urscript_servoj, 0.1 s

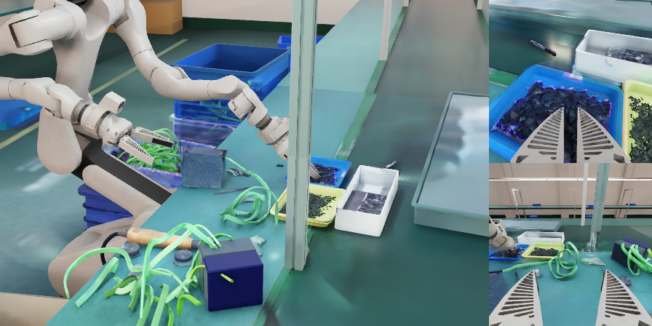R joints -143 3 9 -166 6 -25 6, 356 -263 196, 93 0 -37, 0 -100 0, 119. L joints 38 -16 9 -66 -26 47 51, 735 97 26, 65 21 -73, 29 -96 -1, 21. Camera 1036 -1714 820, -27 88 -38, 96 29 0
servoj([-2.4899, 0.0578, 0.1591, -2.9040, 0.0986, -0.4397, 0.1034]) # right
rq_move(2) # right
servoj([0.6656, -0.2747, 0.1629, -1.1579, -0.4594, 0.8237, 0.8851]) # left
rq_move(211) # left

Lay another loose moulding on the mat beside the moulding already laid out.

servoj([0.6657, -0.2736, 0.1627, -1.1549, -0.4629, 0.8228, 0.8770]) # left
rq_move(208) # left
